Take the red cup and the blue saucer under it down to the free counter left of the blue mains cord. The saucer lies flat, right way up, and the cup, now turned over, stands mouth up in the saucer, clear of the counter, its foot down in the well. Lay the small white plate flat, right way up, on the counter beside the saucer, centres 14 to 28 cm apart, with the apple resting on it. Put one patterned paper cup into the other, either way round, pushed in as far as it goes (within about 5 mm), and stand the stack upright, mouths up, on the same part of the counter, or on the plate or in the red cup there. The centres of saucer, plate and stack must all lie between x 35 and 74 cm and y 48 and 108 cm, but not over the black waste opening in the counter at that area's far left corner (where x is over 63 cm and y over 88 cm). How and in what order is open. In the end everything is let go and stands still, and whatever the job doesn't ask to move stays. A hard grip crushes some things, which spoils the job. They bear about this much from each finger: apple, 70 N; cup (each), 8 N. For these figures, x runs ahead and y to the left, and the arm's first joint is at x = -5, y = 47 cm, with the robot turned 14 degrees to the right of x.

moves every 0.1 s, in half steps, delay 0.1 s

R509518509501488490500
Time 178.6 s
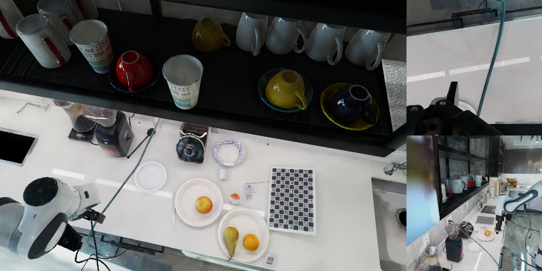C562 R400729296490599505406489532089e378618186

R516536518504476478500
R520548524505472472500
R520546522505474474500
R524540521505474474500
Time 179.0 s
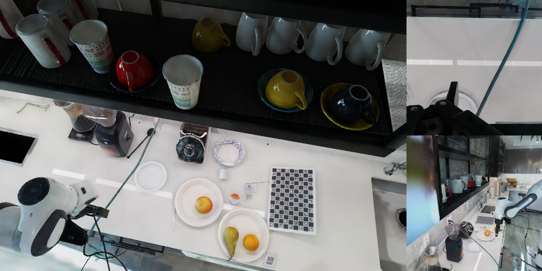C562 R404737300505600507401505513089e378617192

R522542520505472474500
R520544520507472475460
R522542522507474475460
R522542522505474474460
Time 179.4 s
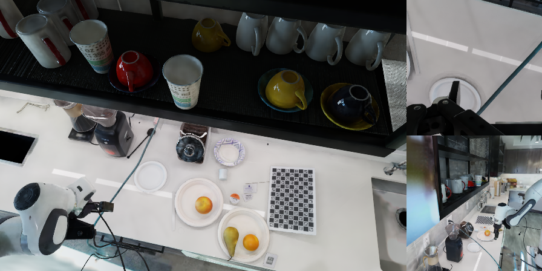C562 R408745303519597512402520494081e379617199

R520542524505474474460
R520542524507474475460
R524540524507472475460
R521542526507472475470
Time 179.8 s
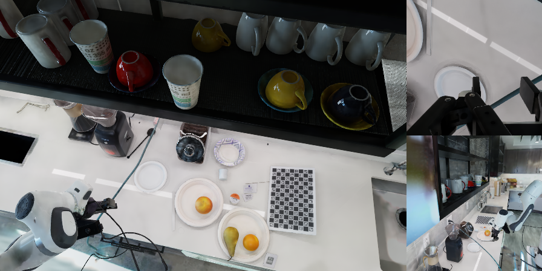C562 R412754308534592521411538476042e381618210

R521540528507474475479
R519542528507472473489
R519542526507472475500
R517540526507474475500
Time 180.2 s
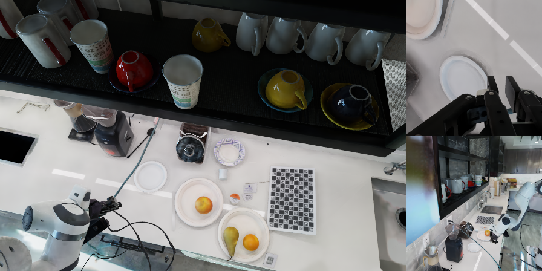C562 R416763313546582533429556458016e389621223

R517540526507474475500
R516540526507472475500
R517542526506472477500
R520542524506472477500
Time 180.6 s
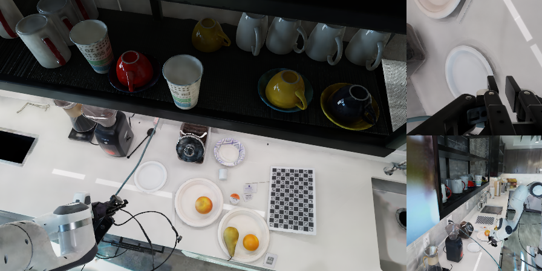C562 R420771317552573544448568449016e394625232

R516542526506472477500
R514536523506474479500
R514530520506480482500
R513524515503484486500
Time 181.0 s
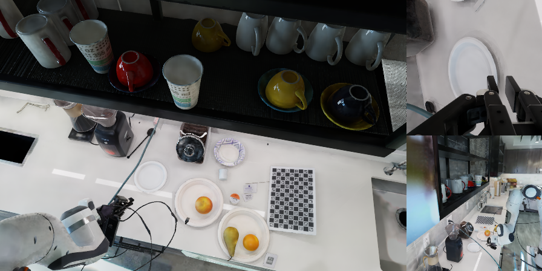C562 R424780322553562558472578443016e399631242

R505514509503490492500
R503510508503492492500
R505508509503490492500
R505516507501490492500
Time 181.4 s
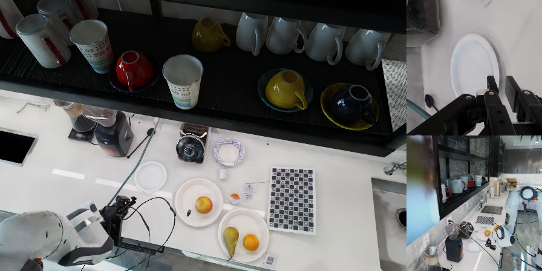C562 R425782323553558562481580443016e401634245

R505516507501492492500
R505510511503492492500
R503512508503492492500
R506510505500494496500
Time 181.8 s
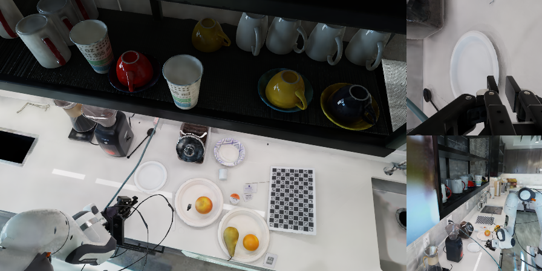C562 R426785324552554566489581442016e402637248

R504506504
R500498504
hold
hold
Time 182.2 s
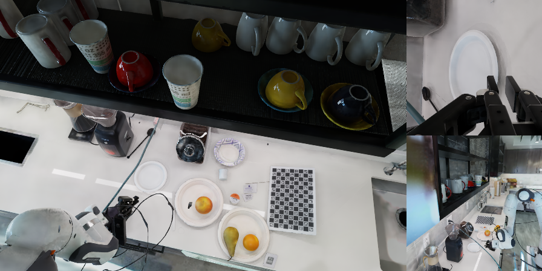C562 R426786325551554567491581442016e403638250

hold
R511510507
R521520514
R528530521
R526532521
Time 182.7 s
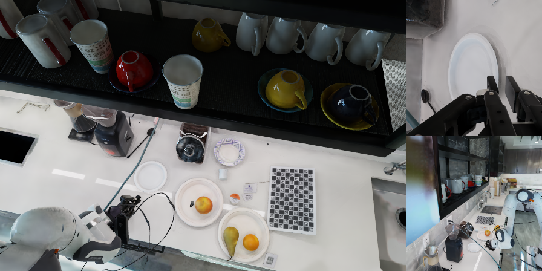C562 R430789327551553567491581442016e405641251

R524528521
R522526520
R514520520
R506514517
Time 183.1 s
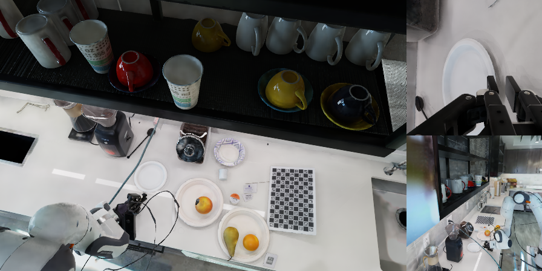C562 R434793330551553567491581442016e408645255

R501510514
R501510514e490512515
R503512514e490512515
R502510516
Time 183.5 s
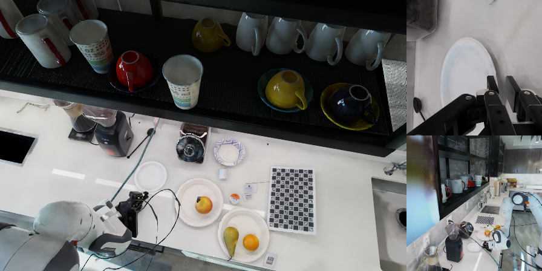C562 R434795333551553567491581442016e408648257

R502510516
R505510515
R504508517
R502506518
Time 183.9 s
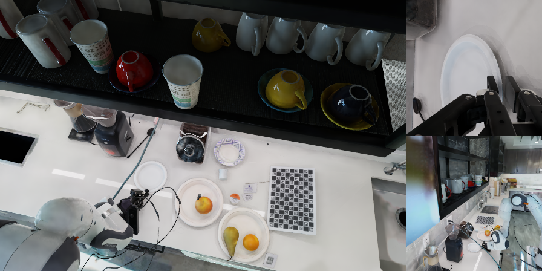C562 R435796337551553567491581442016e408650259

R502504516
R501504512
R499504508
R499504506e489504509
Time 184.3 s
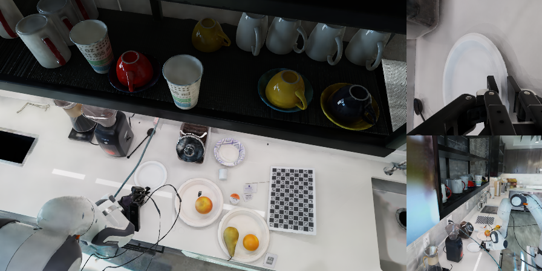C562 R435796339551553567491581442016e407650260

R500504504500502500484e489504507
R498504502500502500484
R500504500500500500488
R502504498500500500494
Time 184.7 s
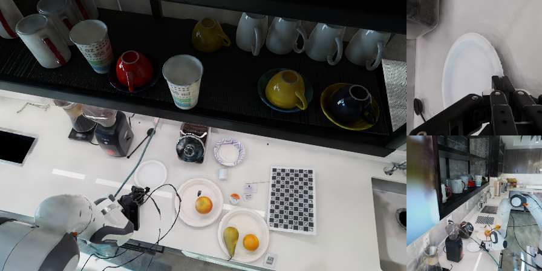C562 R435797340552553567491581442006e406651260

R502504498500500500494
R500502500500500500494
hold
hold
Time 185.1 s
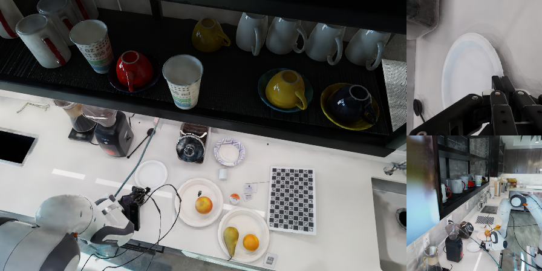C562 R435797339552553567491581442006e406650259

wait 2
R503468488500502500494
R508432477
R517410455500508500494
R522418442500510500494
R522434438500510498494
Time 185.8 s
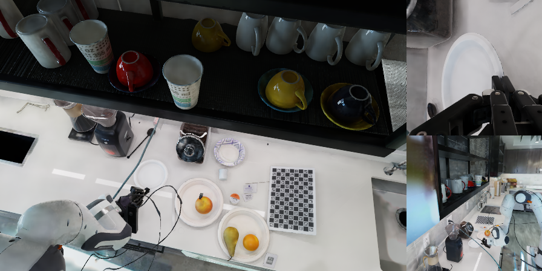C562 R438783332554554565488581443006e403639250

R522432442500508498494
R516424443500508500494
R512422441500510500494
R481424450500510500494
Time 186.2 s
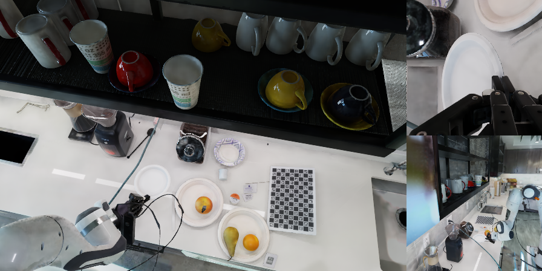C562 R442771322558553562486581443006e399629238

R452424461500508500494
R420428478
R413436483502504498494
R409442485
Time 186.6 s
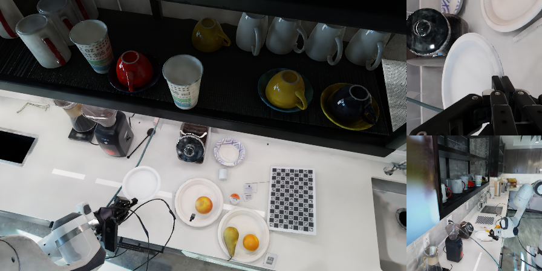C562 R430756316560553560483581444006e388621222

R411440487500506498494
R413438485500506500494
R411440485500506500494
R411442483
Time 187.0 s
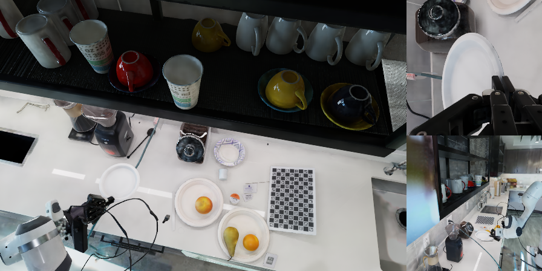C562 R409742314562553558482582445006e377618205

R411440483500506498494
R451464487
R489490491
R513508495
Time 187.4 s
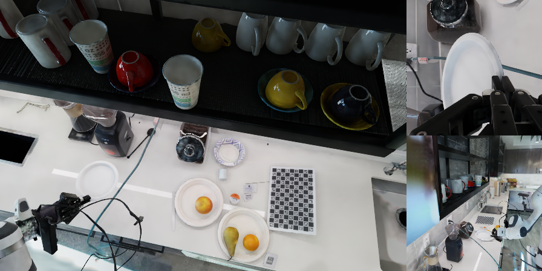C562 R398735311564552557481582445006e372618194

hold
R498496502
R502500496
R502500498
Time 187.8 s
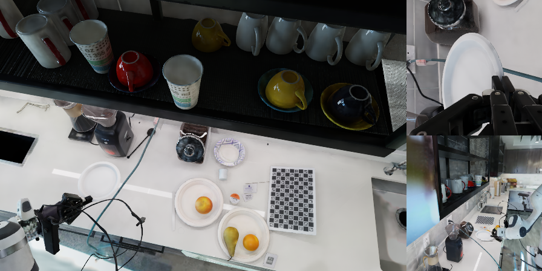C562 R398735312563553557481582446006e372618195

R502498500
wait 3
R478518496
R458538494
R445552490
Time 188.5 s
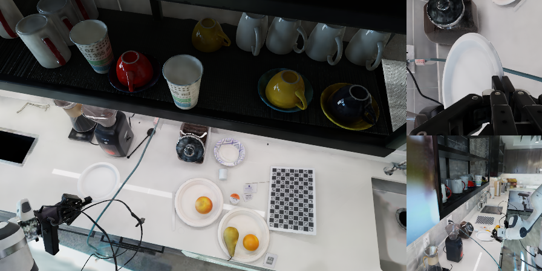C562 R394739311563553557481582445006e372618198

R448548495
R450544497
R448546495
R448548493
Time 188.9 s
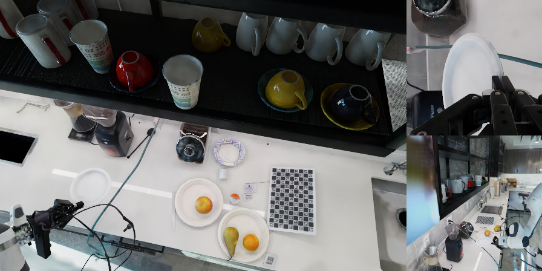C562 R384747309563553557481582445006e373618208

R450546493
R450546495
R448546495
R448548497
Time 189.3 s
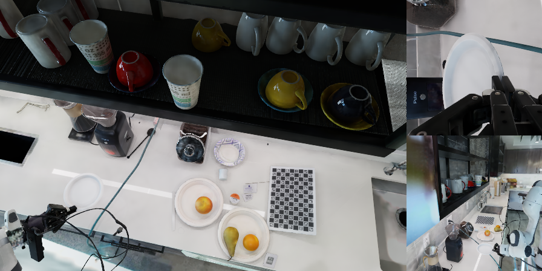C562 R374757308563553557481582445006e372621222

R450548499
R451550503
R451550505500504500494
R451550507
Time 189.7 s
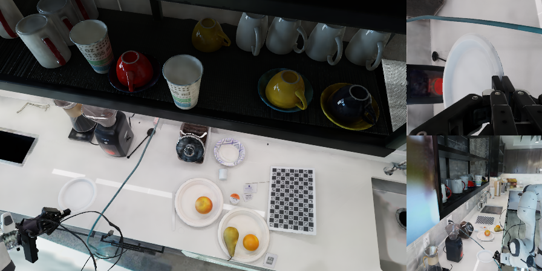C562 R363768307564553556481582446006e369629239

R451552507502504500494
R453552507
R455554510502504500494
R461554510
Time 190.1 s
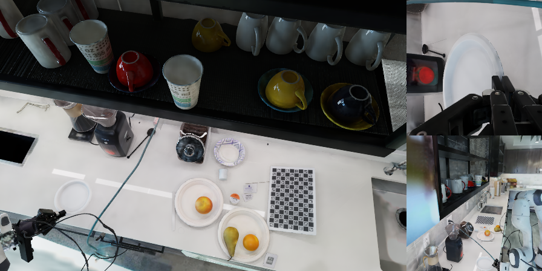C562 R354777308565552555480582446006e366637251

R467550509
R479536506502502500494
R491530505
R496530504
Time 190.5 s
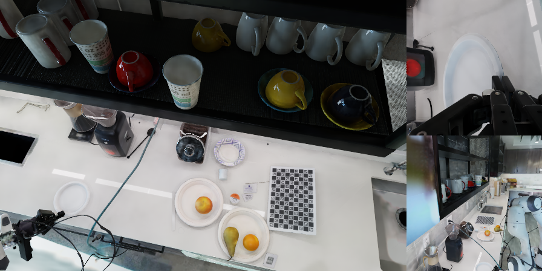C562 R349786309566552555479582447006e361647259

R498532502
R498526502
R496518502
R496516502
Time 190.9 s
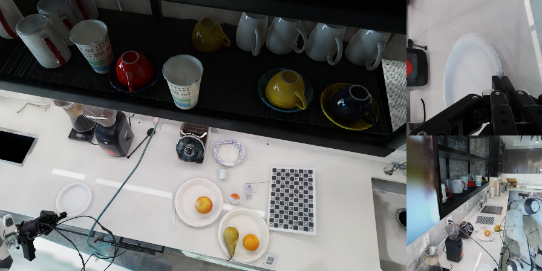C562 R349792309566552555479582447006e360651263

R498516502
R498516502
R498516502
R498512502
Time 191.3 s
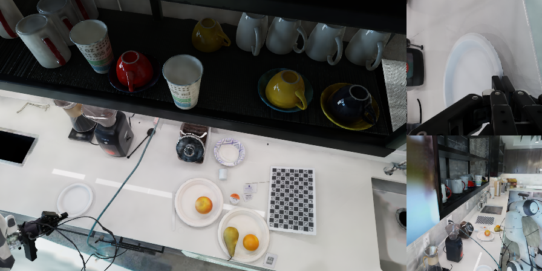C562 R349794309566552555479582447006e359653264

R498508502
Re492500497
Re492498497
hold
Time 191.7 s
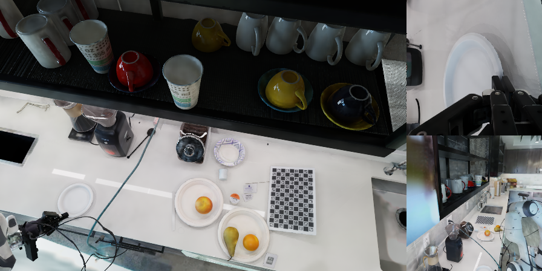C562 R349796309566551555479583448006e359654264

hold
hold
hold
R500500500500500500514
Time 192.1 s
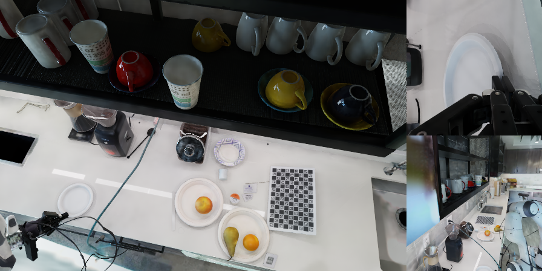C562 R348796309566552555479583448006e358654264

R500500500500500500510
R500500500500500500509
hold
hold
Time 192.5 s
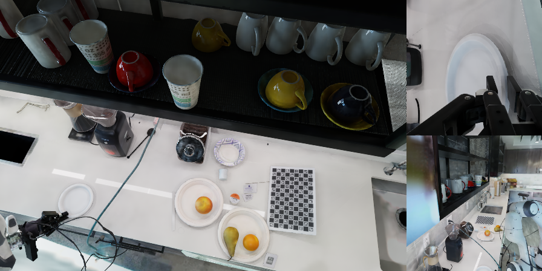C562 R348796309566552555479583448016e358654264

hold
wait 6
R492494481
R485488464
R484452458
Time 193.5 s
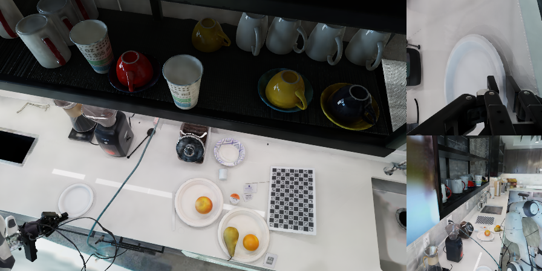C562 R347795307566552554478582447016e358653263

R489420467
R509402489505510509540
R528406503510520517540
R543426516512524523540
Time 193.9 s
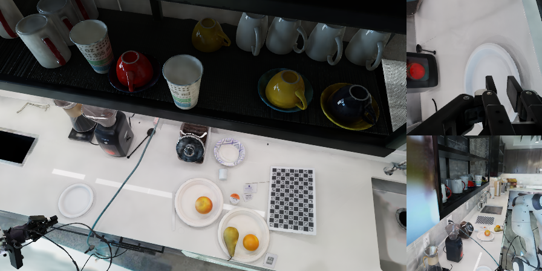C562 R346779303567552553473583452024e360641253

R545442517514524525540
R543448514516524526540
R541444516516524524540
R538442518516524524533
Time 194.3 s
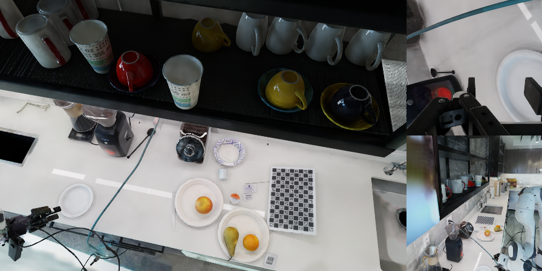C562 R356765308565560546447580471065e369627237

R541444516514524523524
R543446516514524523515
R543444516516526526506
R523468508509514515500
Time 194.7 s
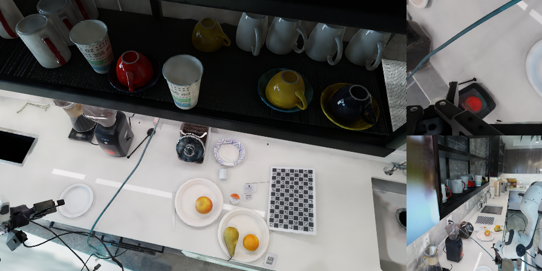C562 R365752312562566542430571492089e372621223

R508494499
R499512494
hold
R502498504
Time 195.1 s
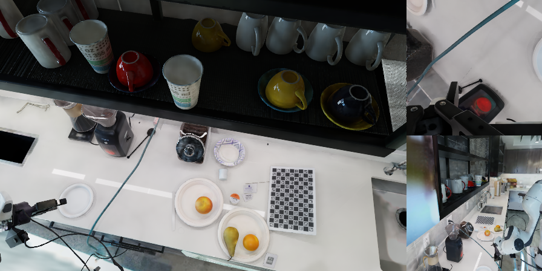C562 R366752312561567541428569493089e372620219

hold
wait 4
R511502509502506504500e503502506
R543508536509520515500e518504524
R595518572517536530500e538510546
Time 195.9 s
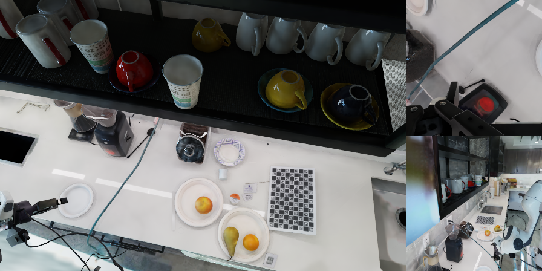C562 R368751313562568540427568498089e374620220

R655528598524550539500e562516563
R711534598532562543500e582524565
R754534574538570542500e595528556
R790532533541572536500e607532537
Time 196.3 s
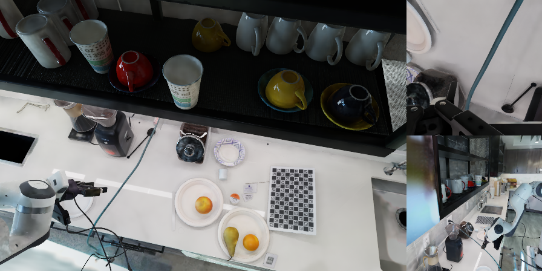C562 R412758332555578529422537551089e390625231

R803534484539570530500e613534519
R783534442536564524500e606534505
R739530418528554519500e589532493
R677520417521540512500e565524489
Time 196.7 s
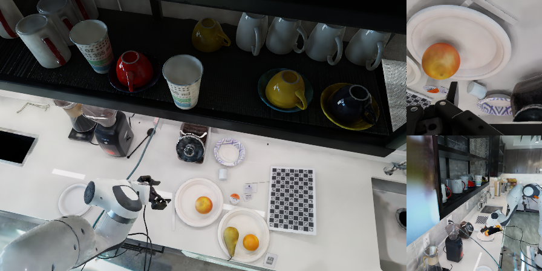C562 R473765320553582522454506588089e410631234

R598510448513522507500e535514491
R528502485506508501500e510504499
R495498506
R493496507
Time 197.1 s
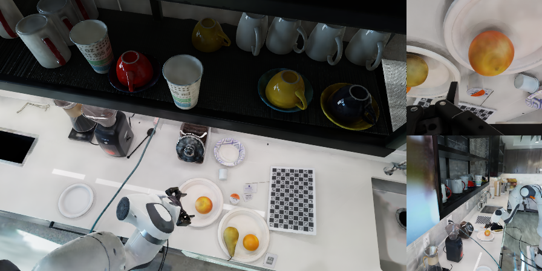C562 R486767314553582521463500593089e417633232

R500498500
hold
hold
hold
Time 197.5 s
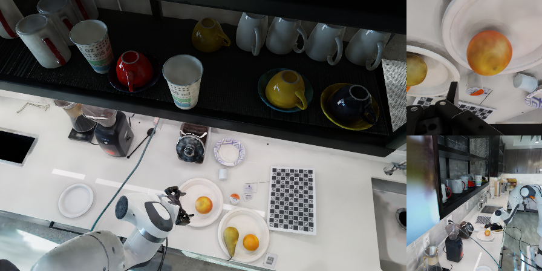C562 R486766314553582521463500593089e417634233

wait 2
R514524505
R527548511
R537568516
R536566518
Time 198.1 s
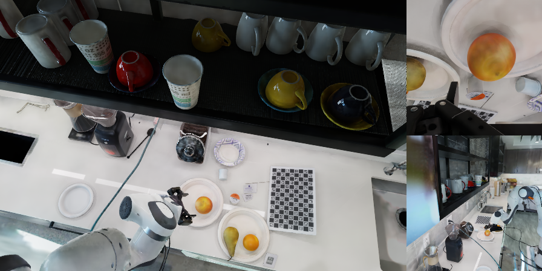C562 R489773315553582521463500593089e420637235

R534554518
R536554518
R536558518
R536558518
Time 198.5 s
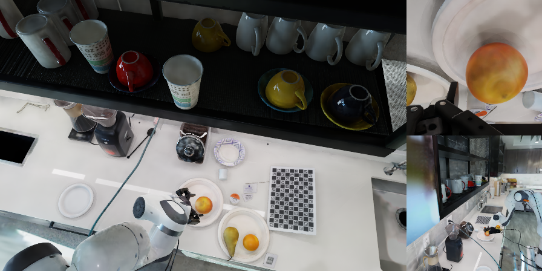C562 R496785318554582521463501593089e428647241

R529544515
R523530512
R513516507
R508510505
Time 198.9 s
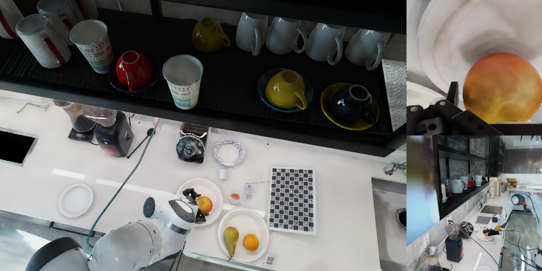C562 R501793320554582521463500593089e433656244

R504506502
R504504502
R502504502500500502460
R502504502500500502460
